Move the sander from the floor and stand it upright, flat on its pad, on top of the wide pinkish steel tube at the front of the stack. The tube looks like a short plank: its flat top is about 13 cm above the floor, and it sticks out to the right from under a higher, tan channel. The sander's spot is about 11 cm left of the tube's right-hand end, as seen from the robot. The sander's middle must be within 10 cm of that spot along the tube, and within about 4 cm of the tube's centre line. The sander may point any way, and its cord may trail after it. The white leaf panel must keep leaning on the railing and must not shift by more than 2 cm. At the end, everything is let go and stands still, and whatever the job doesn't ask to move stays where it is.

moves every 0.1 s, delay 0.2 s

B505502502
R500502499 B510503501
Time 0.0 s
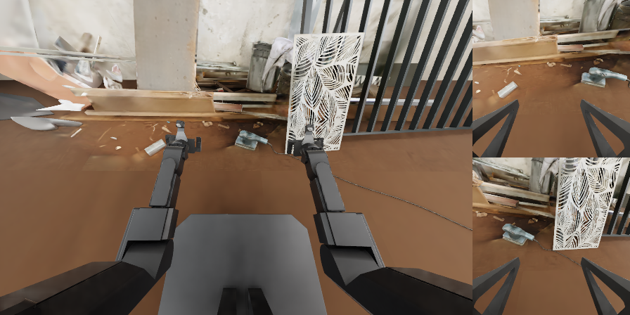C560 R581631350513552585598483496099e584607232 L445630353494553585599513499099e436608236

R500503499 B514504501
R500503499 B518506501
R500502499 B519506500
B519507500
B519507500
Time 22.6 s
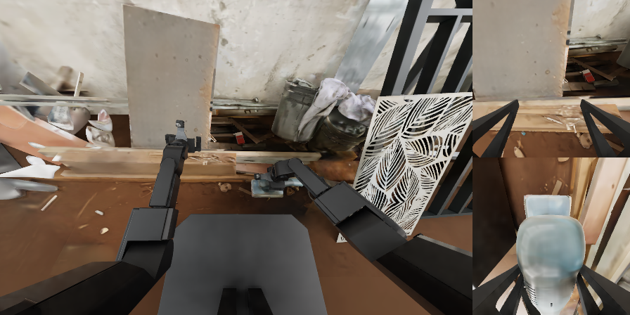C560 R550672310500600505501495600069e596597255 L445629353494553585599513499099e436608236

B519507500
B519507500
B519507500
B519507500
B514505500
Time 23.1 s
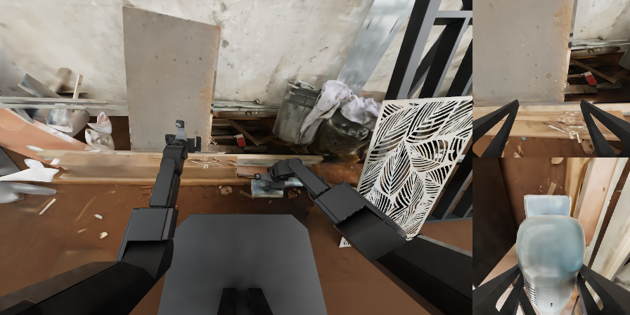C560 R550672310500600505501495600069e596597255 L445629353494553585599513499099e436608236

B509504500
B505502500
hold
hold
hold
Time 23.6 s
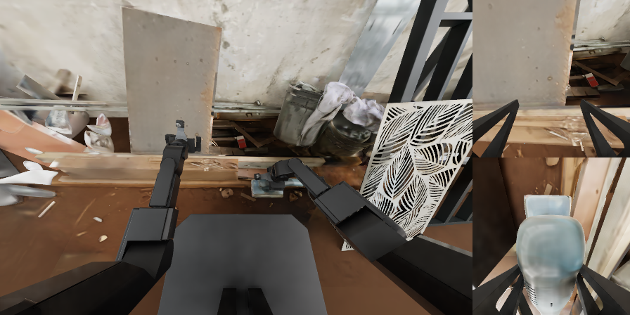C560 R550672310500600505501495600069e596597256 L445629353494553585599513499099e436608236

hold
R496502510498500501490
R491503521496500502490
R486503533495501502490
R480502538495500503490
R480504534495499502490
R487508526494500500490
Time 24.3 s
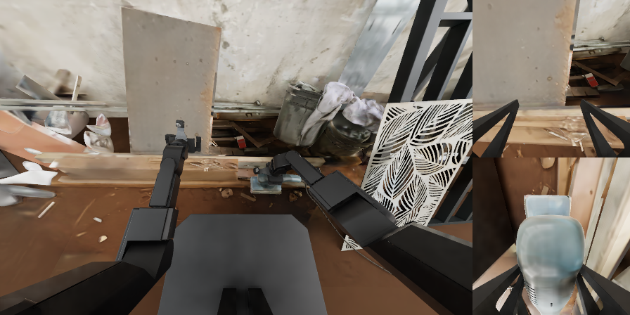C560 R548673318497600500502501600069e591594265 L445629353494553585599513499099e436608236

R494512518494500499490
R498513513494500498490
R500510507496500498490
R500509506
R499510505
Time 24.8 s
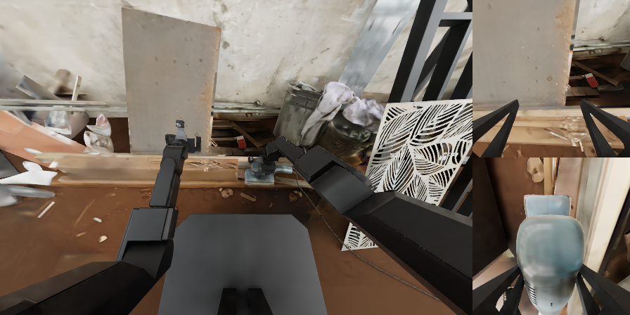C560 R543675331493600493502507600069e580586283 L445629353494553585599513499099e436608236

R499509504
R498507505
R499505504
R500505503
R500507502
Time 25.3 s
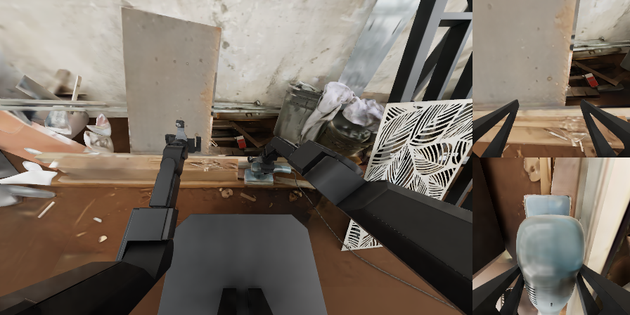C560 R542679333493599492502508600069e573582289 L445629353494553585599513499099e436608236

R501508501
R502507498
R504506496498500497490
R505505496
R505505495
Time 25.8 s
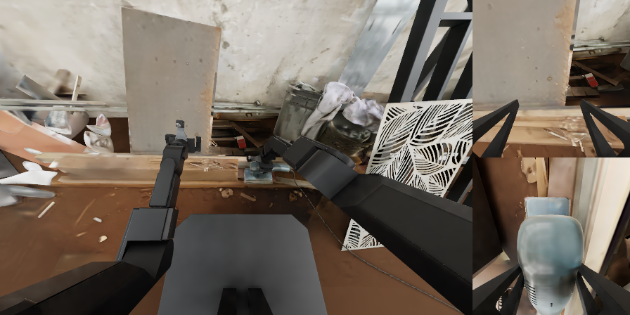C560 R541680335492599493501507600069e569579293 L445629353494553585599513499099e436608236

R505505495
R505505495
R505505495
R504504496
R504504496e502503498
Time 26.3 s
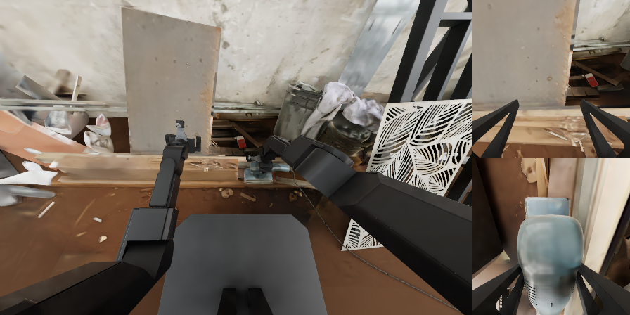C560 R541680335493599492501508600069e567579294 L445629353494553585599513499099e436608236

R503504496
R501503496
R500504495
R499504495
R500503495
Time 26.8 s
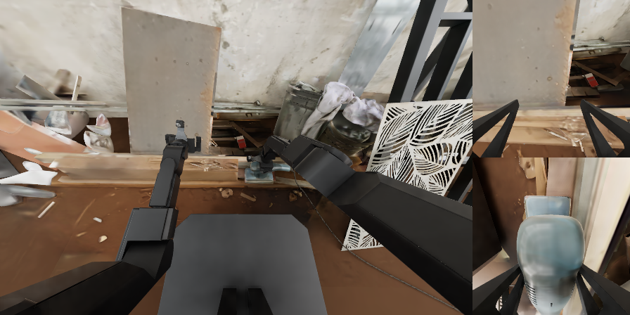C560 R542681336496600493501507600069e567578294 L445629353494553585599513499099e436608236

R501503496
R500502497
R500502498
R499502498500500501519
R499501499500500500519
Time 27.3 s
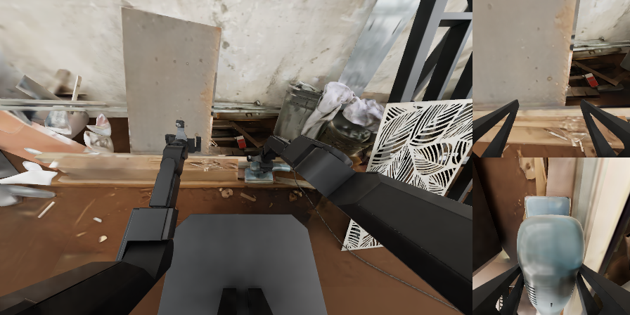C560 R542681336495600493501507600069e567579293 L445629353494553585599513499099e436608236

R500500501501500500517
R502503499
R503504497
R504505495
R502503497
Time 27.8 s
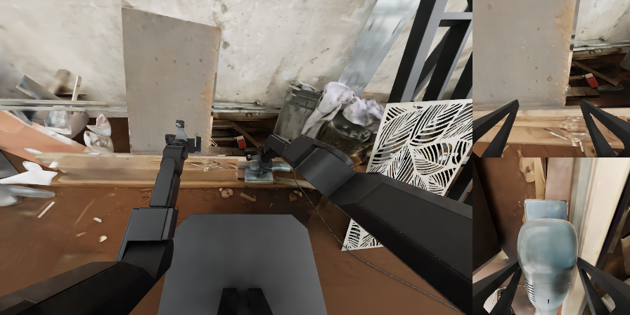C560 R541680336494600493500507600086e568579293 L445629353494553585599513499099e436608236

R501491501
R502480502
R501465507
R498454509502499502500
R493450500504499503500
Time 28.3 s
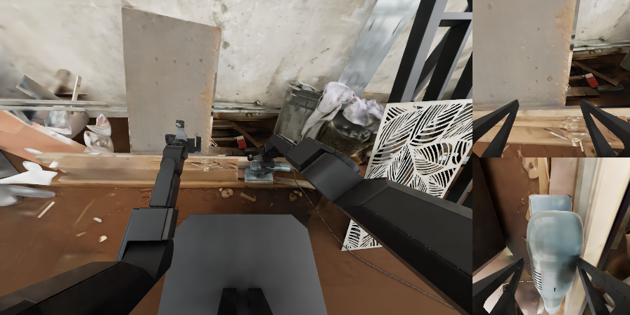C560 R544675334497599490502510600086e574583288 L445629353494553585599513499099e436608236

R491451487504499504500
R491460468503499504500
R494464461503500502500
R492478478504500502500e517509476
R502491497505496497500
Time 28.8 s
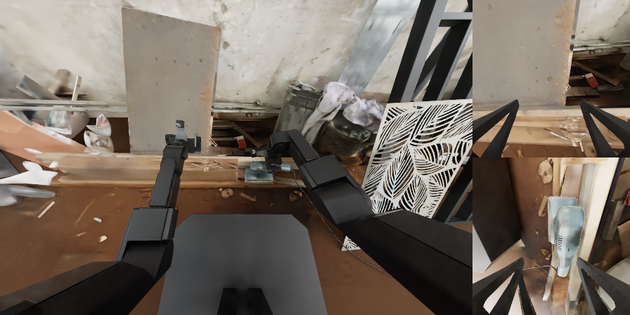C560 R543653325494599488503512599086e583594271 L445629353494553585599513499099e436608236

R502497504
R498497504
R498497504
R498497504
R498497505
R498498504
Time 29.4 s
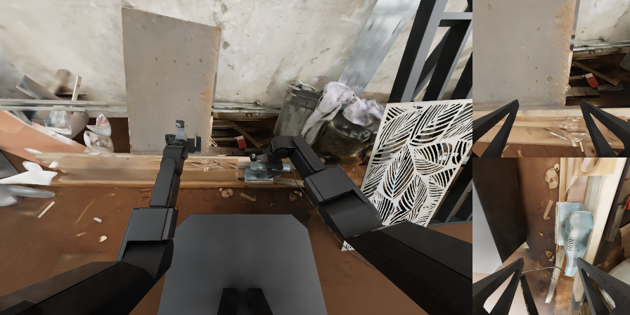C560 R542651319494599490501510600086e587597264 L445629353494553585599513499099e436608236

R499499502
hold
hold
hold
hold
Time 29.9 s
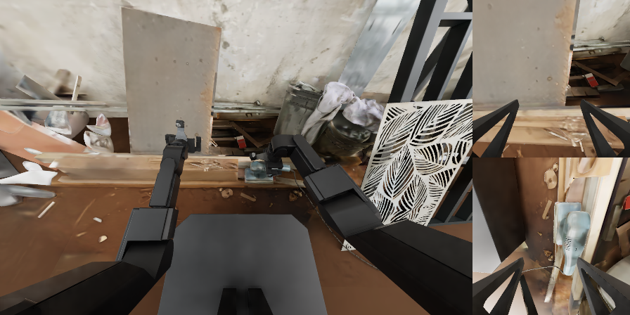C560 R542650320494599491501509600086e587597265 L445629353494553585599513499099e436608236

hold
hold
hold
hold
hold
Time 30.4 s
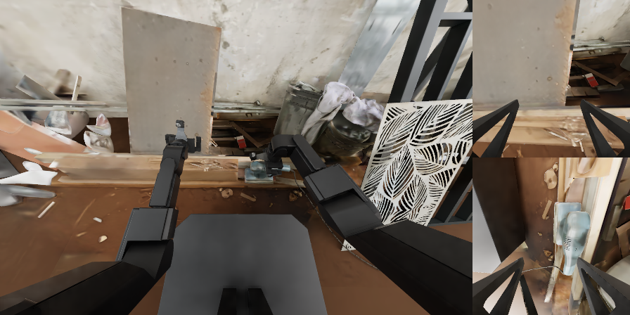C560 R542650320494599491501509600086e587597265 L445629353494553585599513499099e436608236

hold
hold
hold
hold
hold
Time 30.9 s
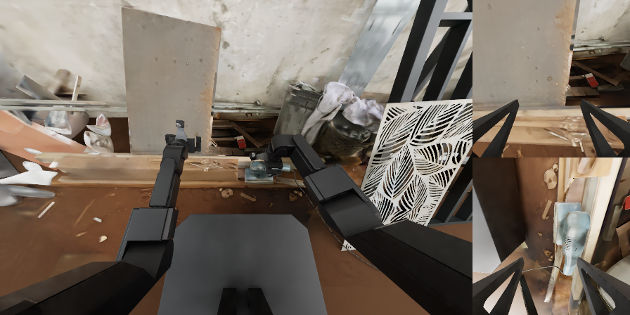C560 R542650320494599491501509600086e587597265 L445629353494553585599513499099e436608236

done
